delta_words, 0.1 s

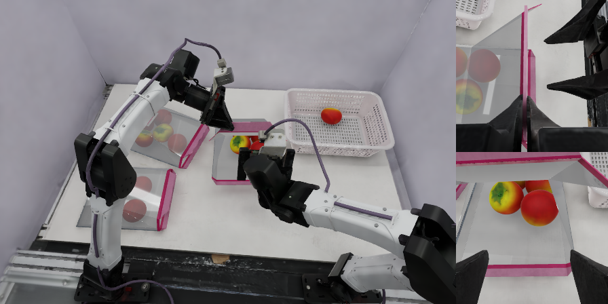R 78 673 431, -1 37 93, 100 5 -1, 89. L -6 596 507, 90 41 -16, -1 -33 -94, 3. Camera 838, -2 82 57, 100 3 0

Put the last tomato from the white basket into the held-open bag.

R right 45 down 9 near 21 tipnear 9 tipright 3 close 1 L right 0 close 3
